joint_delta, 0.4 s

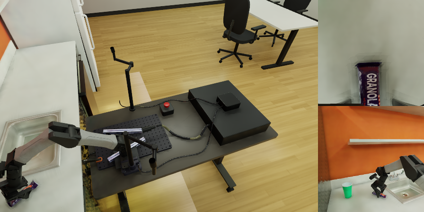R joints 5 141 116 -40 -12 -27, 537 67 125, 39 25 -89, 57 -82 2, 74. Camera -8 646 1117, -21 -69 -70, -96 29 0

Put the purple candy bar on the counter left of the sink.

R497450526403480494500
